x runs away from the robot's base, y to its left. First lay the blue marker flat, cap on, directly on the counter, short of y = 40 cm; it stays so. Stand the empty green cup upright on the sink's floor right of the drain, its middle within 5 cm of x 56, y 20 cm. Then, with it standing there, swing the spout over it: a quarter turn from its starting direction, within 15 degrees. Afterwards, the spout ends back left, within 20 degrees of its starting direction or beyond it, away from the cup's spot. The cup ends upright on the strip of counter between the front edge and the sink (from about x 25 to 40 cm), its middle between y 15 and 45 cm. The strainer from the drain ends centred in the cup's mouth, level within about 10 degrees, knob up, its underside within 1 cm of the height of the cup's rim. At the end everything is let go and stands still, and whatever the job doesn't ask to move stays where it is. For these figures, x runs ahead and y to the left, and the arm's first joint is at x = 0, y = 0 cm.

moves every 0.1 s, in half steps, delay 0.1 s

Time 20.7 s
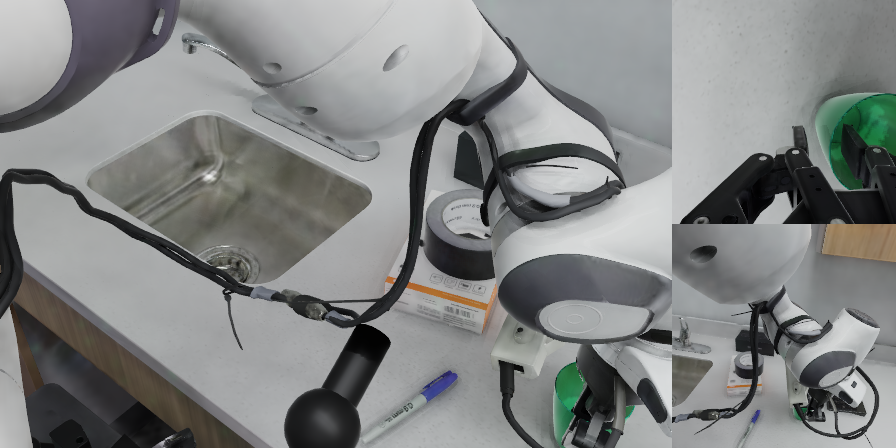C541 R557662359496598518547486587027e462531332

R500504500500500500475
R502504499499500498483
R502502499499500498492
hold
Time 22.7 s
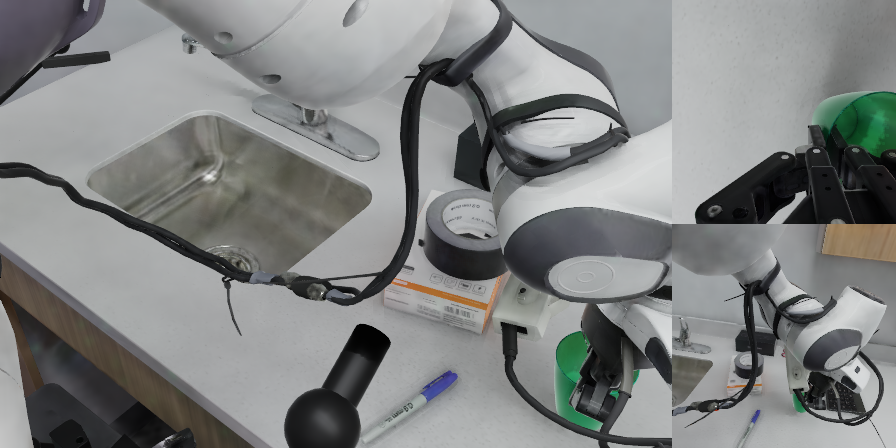C541 R555650362496598519546485588004e454528330

R440426565499496503496
R444440560499496503496
R442442566499494503496
R444456565
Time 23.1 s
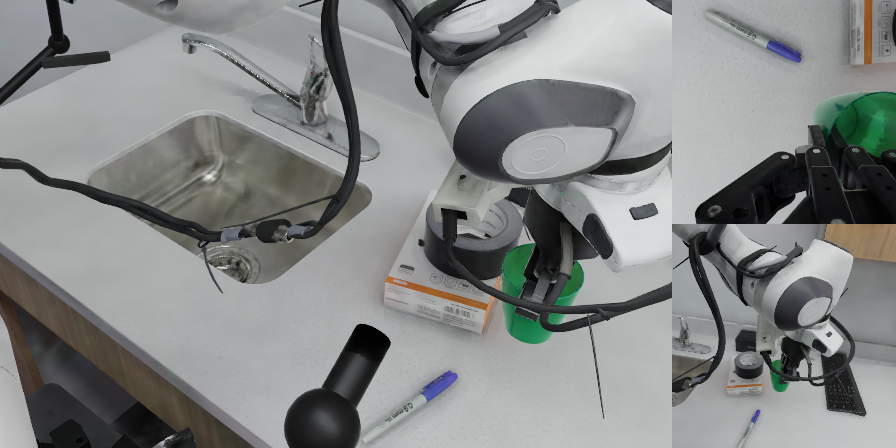C541 R542635377493598519543486589004e442526326

R454474554499496503496
R459486548
R475490531
R470492534501498502496
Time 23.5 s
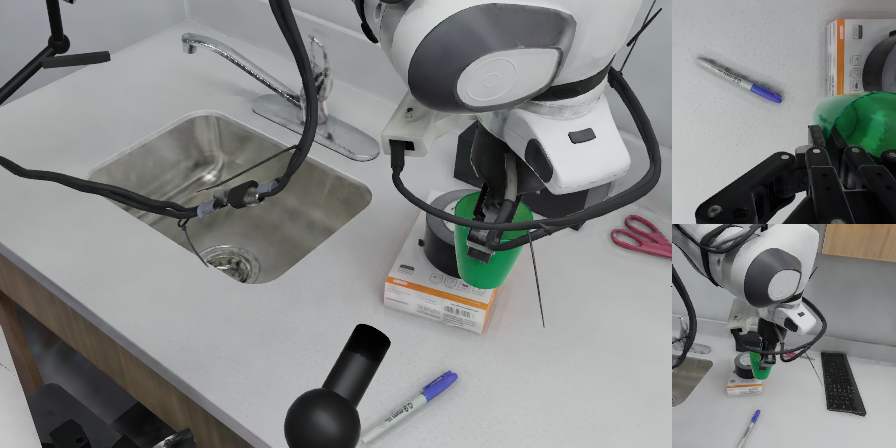C541 R532628390492598518540487591004e436525325

R464500540
R451500560501496502496
R468498539
R473502532501498502496
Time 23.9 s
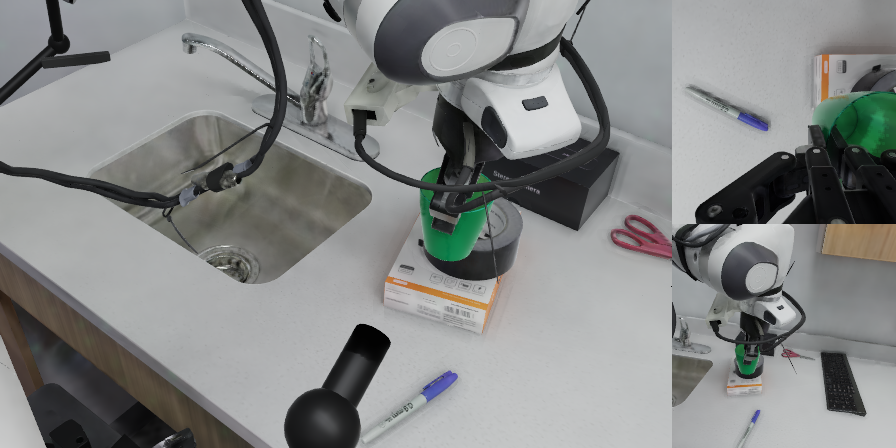C541 R525628397490598518538487592004e434525325

R467504541
R451506560501496502496
R471504540
R476504532501498502496
